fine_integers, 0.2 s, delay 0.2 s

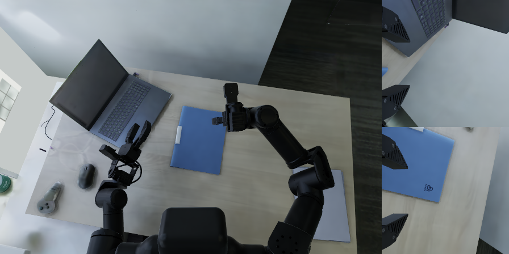R 519 -154 155, 32 5 -95, 7 -100 -3, 79. L 523 210 134, 94 -30 -15, -12 -73 67, 76. Camera 74 -16 1228, 37 1 -93, -1 -100 -2
51934,-15401,15493,-30607,-1037,-5044,7900,52301,20993,13431,19350,4367,14764,7567

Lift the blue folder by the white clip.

51557,-9810,13688,-30898,-362,-5115,6613,50134,20614,13105,18003,5883,13592,6264
